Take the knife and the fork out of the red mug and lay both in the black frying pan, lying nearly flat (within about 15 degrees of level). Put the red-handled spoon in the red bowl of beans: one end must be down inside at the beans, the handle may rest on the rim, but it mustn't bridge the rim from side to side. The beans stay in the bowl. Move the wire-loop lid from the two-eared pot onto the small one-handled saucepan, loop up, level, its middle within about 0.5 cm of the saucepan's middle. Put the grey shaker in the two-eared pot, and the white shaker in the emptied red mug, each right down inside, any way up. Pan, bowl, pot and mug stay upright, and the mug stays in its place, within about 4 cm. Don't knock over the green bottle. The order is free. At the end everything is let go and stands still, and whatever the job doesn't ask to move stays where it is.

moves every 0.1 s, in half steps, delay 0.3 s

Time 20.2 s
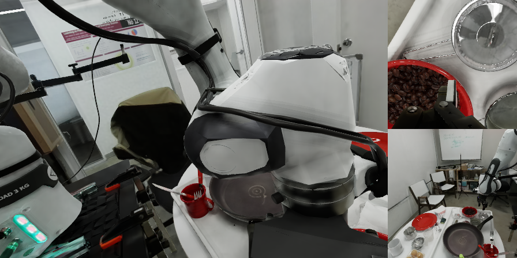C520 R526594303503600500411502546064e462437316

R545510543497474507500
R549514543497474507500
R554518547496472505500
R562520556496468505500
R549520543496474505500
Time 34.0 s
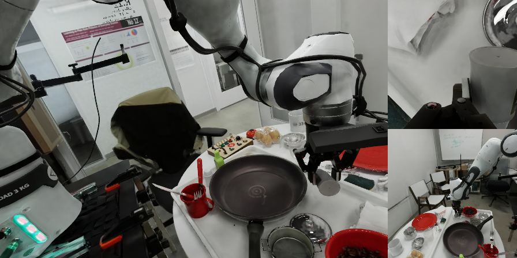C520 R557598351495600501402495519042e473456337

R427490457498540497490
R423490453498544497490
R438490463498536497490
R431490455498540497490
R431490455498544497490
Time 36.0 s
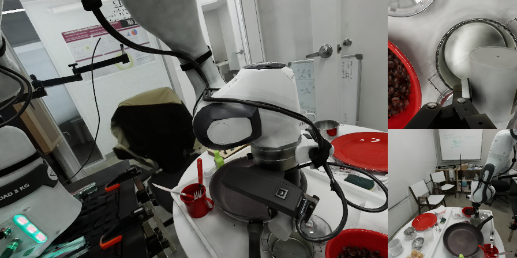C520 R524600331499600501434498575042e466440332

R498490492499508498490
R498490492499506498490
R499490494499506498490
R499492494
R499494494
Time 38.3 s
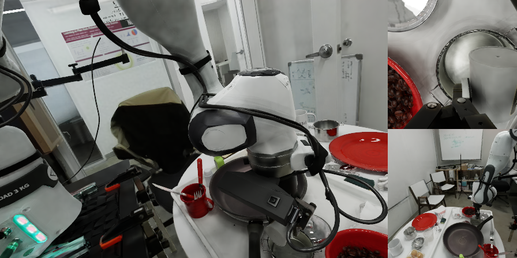C520 R523603329499600500438499578042e467441332

R515552502
R515544502
R514538503
R514536503
R512538504
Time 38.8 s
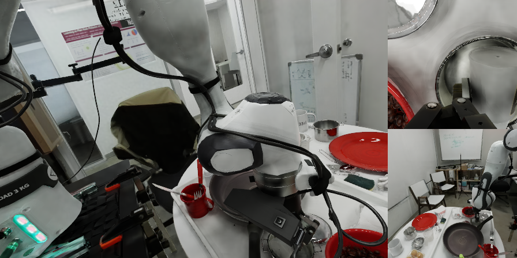C520 R523613329499600500438500578042e471450332

R512532504
R510532505
R510530505
R510526505
R510524505
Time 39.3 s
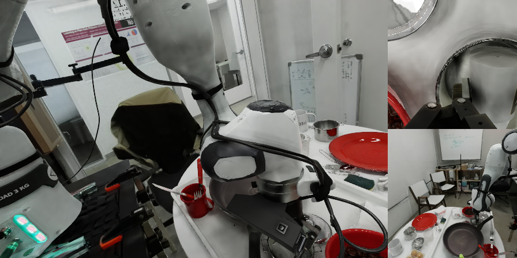C520 R524616329499600500438500578042e472453332

R510520505
R510518505
R509518504
R508518505
R508516505
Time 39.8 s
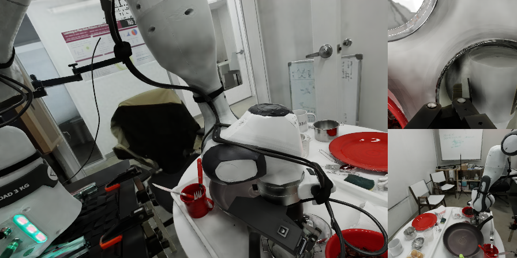C520 R524618329499600500438500578042e473455332

R505512504
R503506501
hold
hold
hold
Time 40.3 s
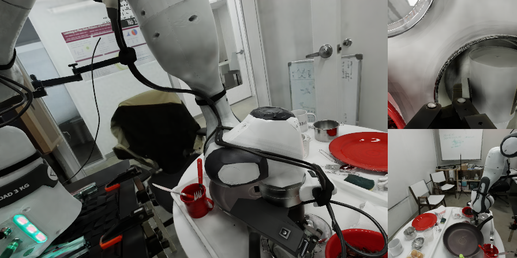C520 R525620330499600500438500578042e473457332

hold
R499502498498498501514
R497502499498498501512
R499502498498498501512
R499500498497498499508
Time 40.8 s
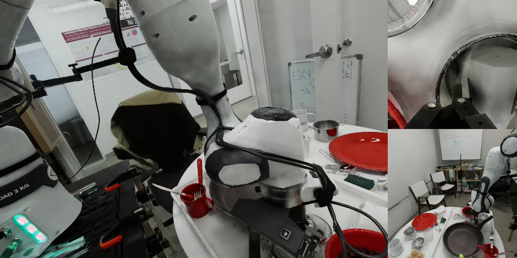C520 R525620329500600501438499579042e473457331

R502482499
R502464499
R500424500
R497388499
R479354508497504507500
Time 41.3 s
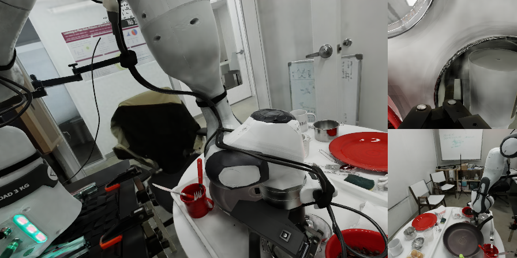C520 R525621330500600501438499578054e473457332

R458336516496510512500
R451368516497510514500
R432366527496514516500
R417364536494520520500
R401364546493524523500
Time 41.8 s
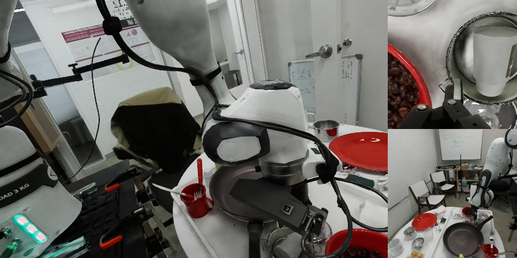C520 R528606330501600500439501579054e469446333

R418390538494518518500
R413392546494520518500
R406412545494520518500
R398426548493522519500
R401436548494520518500
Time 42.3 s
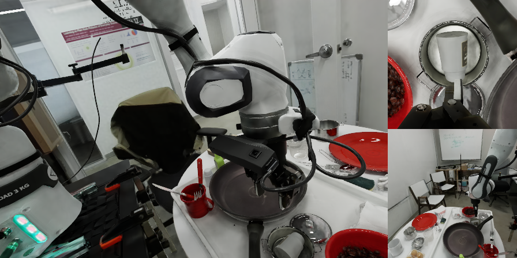C520 R520587338492600497447499585054e458429340

R398452552494520518500
R397462553494518518500
R395470554493518516500
R416474539496514512500
R414476540496516512500
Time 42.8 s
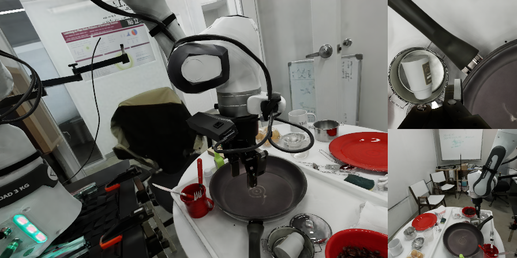C520 R508578347484599495457497590054e449421346

R412478544497516514500
R403478552496518516500
R417478548498516513500
R414478554498516513500
R409478558499518514500
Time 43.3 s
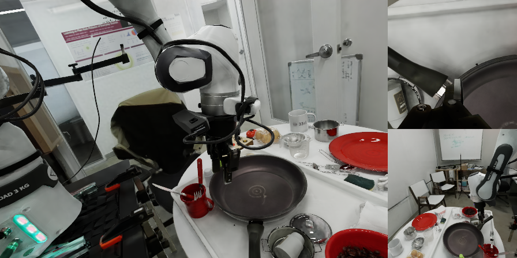C520 R495578356477597493464498593054e445418349

R400478563498520515500
R416478551498518513500
R414478552498518513500
R414478552499518514500
R413478550499518514500
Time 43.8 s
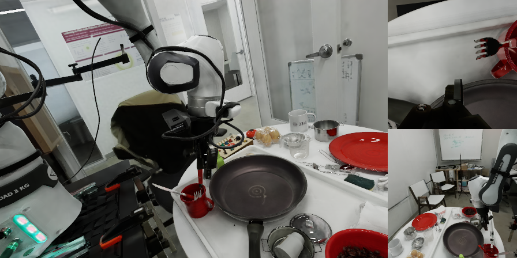C520 R484579365471595492472499596054e442417353

R424476544498516513500
R431476537498514513500
R439476530499514510500
R444476527499512510500
R448476522501512509500
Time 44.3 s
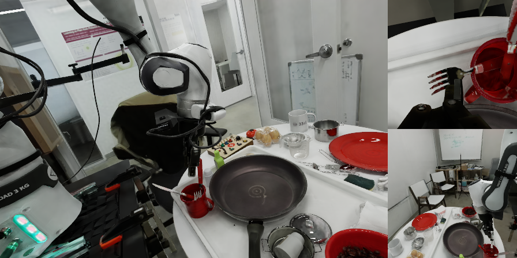C520 R473579374466594493479500598054e440417356

R451476520501510509500
R456476517501510509500
R457474514501510509500
R458474516501510509500
R456476517500508507500
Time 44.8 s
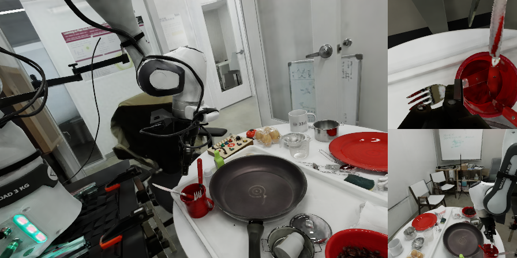C520 R468580378463593493482500598054e439417357

R461476512500508507500
R464476510500506507500
R469476507501506506500
R470474504501506506500
R472474503501506506500
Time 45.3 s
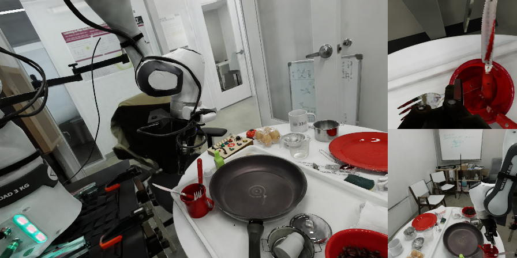C520 R466580380462592493484501599054e439417358

R472474503501506506500
R477476505500504504500
R483482503
R491490501
R497498499
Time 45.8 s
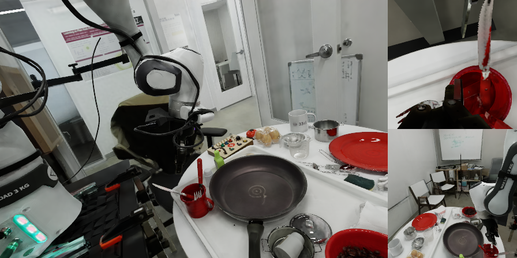C520 R464578380460592494486500599054e438416358

hold
R503506498
R503506498
R503506498
R503506498
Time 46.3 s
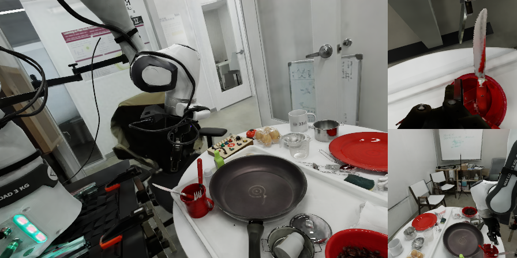C520 R462576380459591495487500599054e435414357

R503506498
R503506498
R504506500
R503506501
R504504502
R507502503
R507502503
R504502502
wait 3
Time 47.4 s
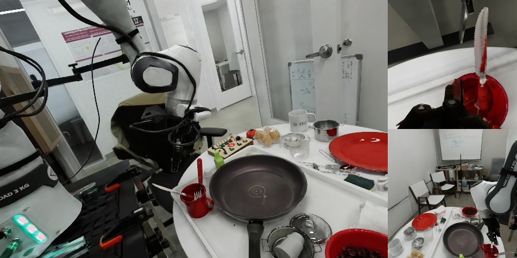C520 R462577380459591495487500599054e436415357

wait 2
R495512499500494500488
R488524500500490500488
R476550498502482499490
R467572499502474499500
R466576497502474499500
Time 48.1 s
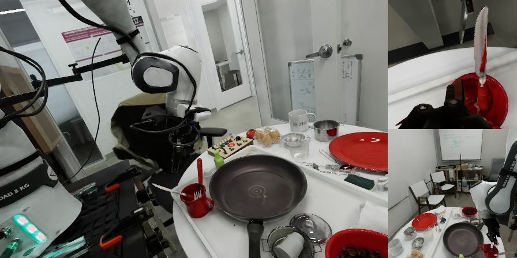C520 R462577381459591494487500599048e437415358

R464576494502478499500
R471566494502482499500
R480556494502486499500
R485542495502490499500
R492534498501492497500
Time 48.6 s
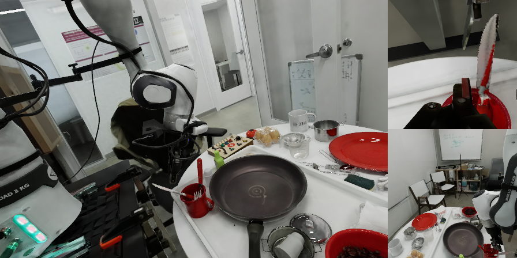C520 R456588380459591490476500597042e442421363

R493528500502494496500
R494524501503494498500
R494522501503494498500
R496520500503496498500
R496520500
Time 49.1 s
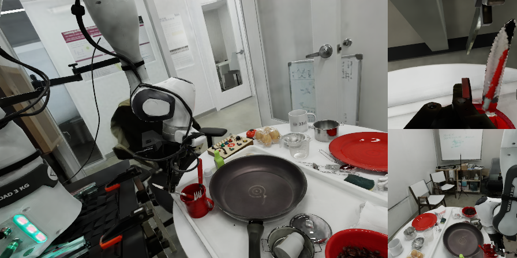C520 R453595379460591488473501596042e446427367

R496520500
R497514502
R498510504
R500506504
R500502504
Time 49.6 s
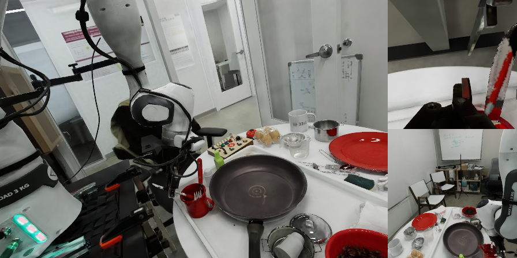C520 R451598379460591487473501596042e447429368

R500502504
R500502504
hold
hold
hold
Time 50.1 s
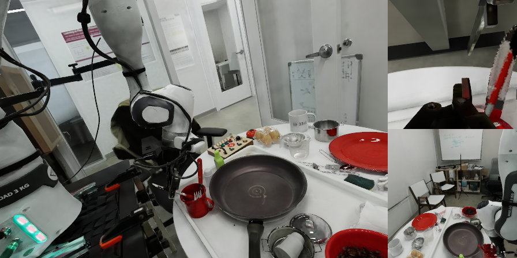C520 R451599379461591488472501596042e448430368

hold
hold
hold
hold
hold
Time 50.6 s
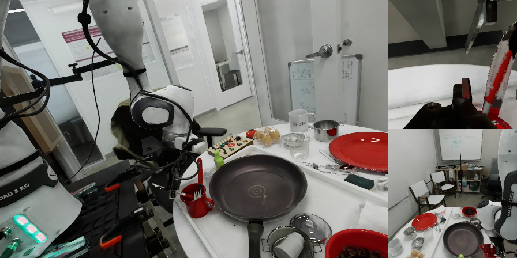C520 R452600379461591489472500596042e449430368

hold
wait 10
R502496499500500500460
R502496499500500500460
R502496499500500500460
R500496500500498500469
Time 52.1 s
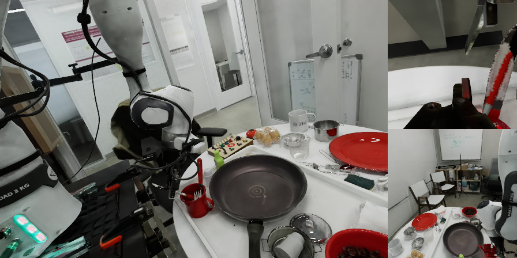C520 R451600379461591489471500596041e449430368

R500498500498498501478
R499498498498500501483
R499498498498500501483
R499498498498500501483
hold
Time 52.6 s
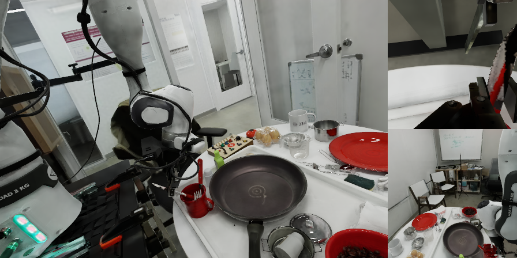C520 R451599379461591489471499596017e449430367

hold
hold
hold
hold
hold
hold
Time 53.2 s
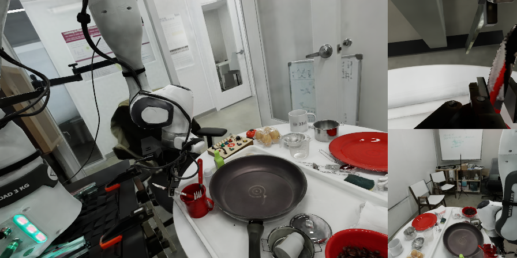C520 R451599379461591488471500596017e448430368

hold
R500490500
R500480500
R497460499497500514490
R493442500492500526490
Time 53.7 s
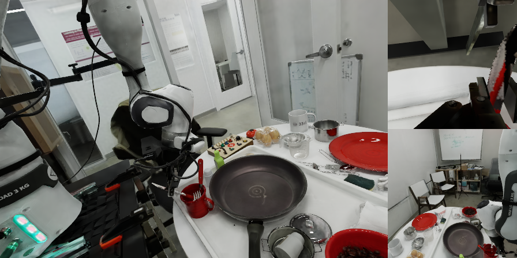C520 R451599379461591488471500596017e448429367

R495430499489500537490
R499426503489500544490
R503414505493500530490
R507404508498500515490
R509384506505500492490
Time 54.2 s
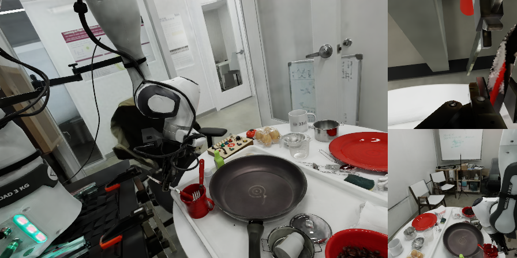C520 R449590378448584484471501596017e445425365

R509364506510500478490
R513364502514496468490
R515370498516492465490
R528406497520484464490
R543440497523478465490
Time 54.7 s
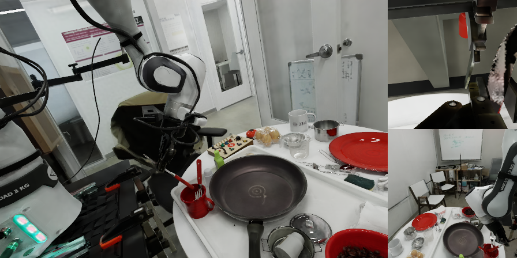C520 R451572379444581482471500596017e436416359

R563484499526470466490
R580516501527464467490
R590536502528458469490
R597546502527456472490
R602550502527456472490
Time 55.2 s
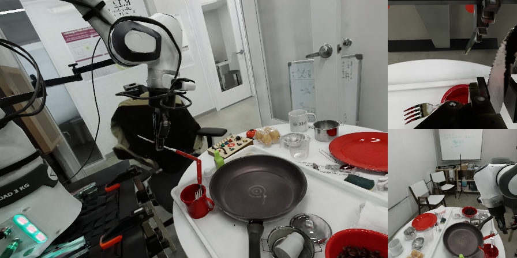C520 R458556379464592487460497592017e418404347

R606552501527454472490
R606554501525454471490
R607554503525454471490
R606554506526456473490
R607552510527456472490
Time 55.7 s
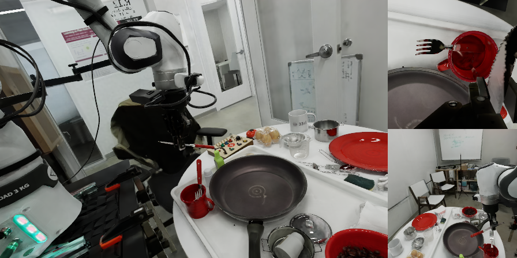C520 R474561379483598495438493578017e421405347

R608558512527458472490
R606566513526460473490
R597582514523466477490
R590594513521470480490
R570582516517480485490
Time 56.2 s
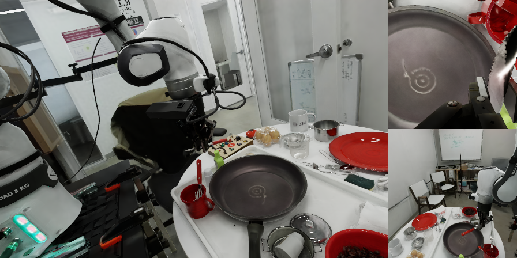C520 R490567378499600507418495557017e432410347

R561590517516484488490
R558596519514486489490
R555594521513488487490
R553602517512490488490
R548610518511492491490
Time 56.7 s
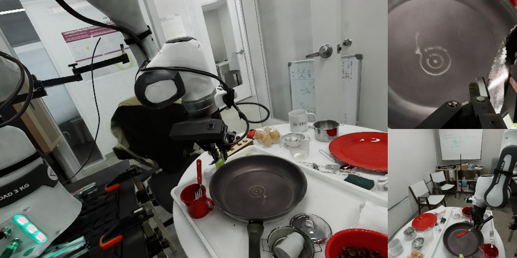C520 R500579377505599516410497544017e449420341

R547614516511492491490
R542592515509494492490
R541594510508496490490
R540592508508496490490
R539590507508496490490
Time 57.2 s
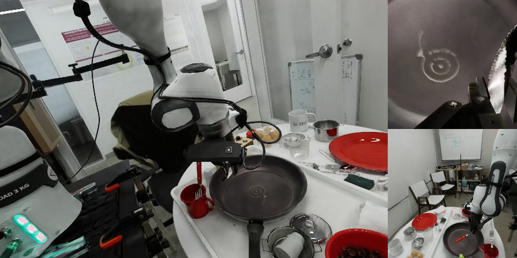C520 R505594378506598521408498539017e462434338

R536582506506496491490
R533574504506498491490
R531564505505498490490
R528556504505498490490
R525548503504498491490
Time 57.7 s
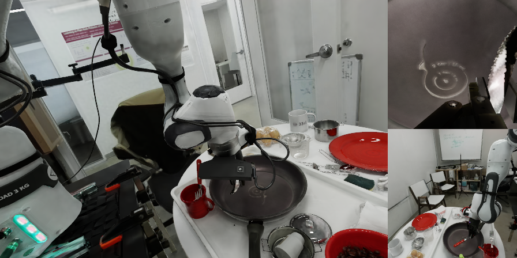C520 R508607379506597523407497537017e469447336

R525544503505498492490
R524538502505498492490
R523536503505498492490
R520536502505498492490
R517536501505498492490
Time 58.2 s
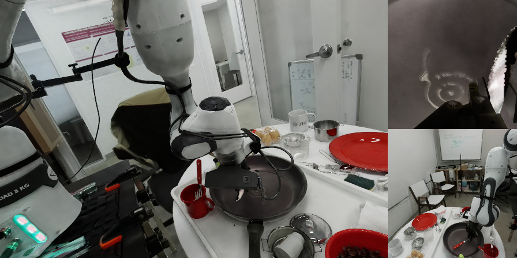C520 R510614379507597525407497536017e472454335

R517532501503498493490
R515526502502500492490
R515520502502500492490
R513518502502500492490
R513516502502500492490
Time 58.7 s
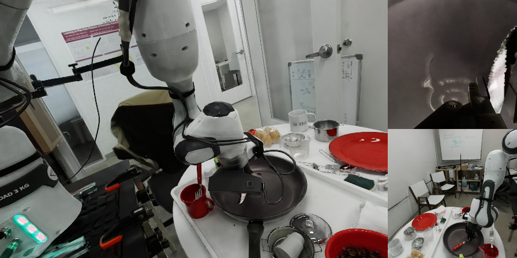C520 R511617379507597525407497535017e473457334

R513516502502500492490
R510516501503500493490
R508514502
R505508501
R504500502
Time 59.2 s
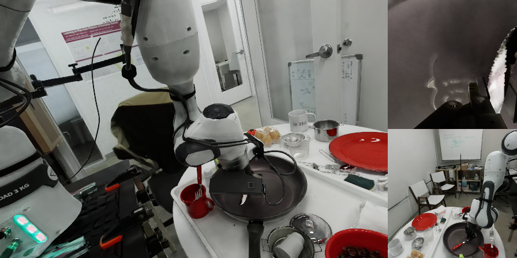C520 R512618379509596525406499535017e474459334

R502496503
R500492504
R499494503
R497496502
R497496499
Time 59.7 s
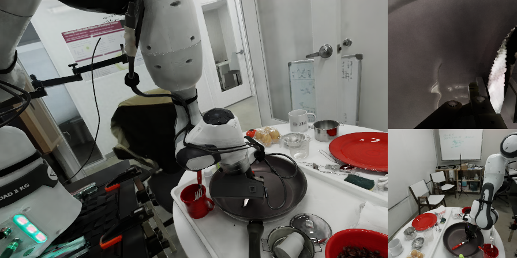C520 R513620379510596526407500536017e475462333

R496496498
R496498498
R496498498
R496498498
R496498498
R496498498
R496498498
R496498498
R496496498
R498496497
R499496498
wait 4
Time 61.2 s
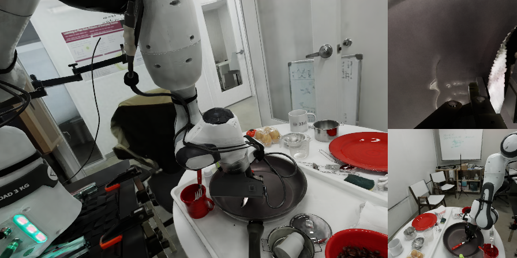C520 R513619380510596527406500535017e474461333

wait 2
R499502498498500501531
R499502498498500501531
R500502500498500501531
R498500501500500500524
R499500503500500500515
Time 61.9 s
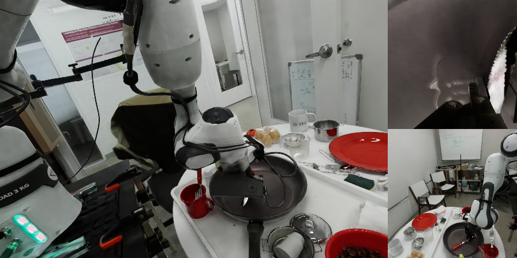C520 R513619379510596527406500535020e474461333

R501500502500500500507
hold
hold
hold
hold
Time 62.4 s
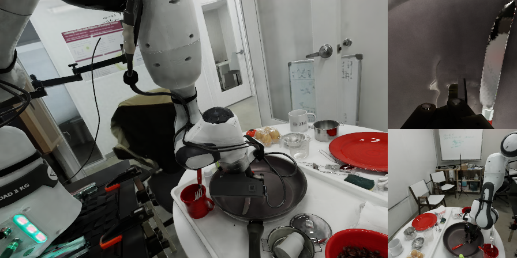C520 R512619379510596526406500535048e474460333

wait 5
R499486498
R498470497
R495434491498498501500
R490402487
R480378486491488501500
R470366485484480500500
R461364489477468500500
R456366489468462498500
R450374491466458497500
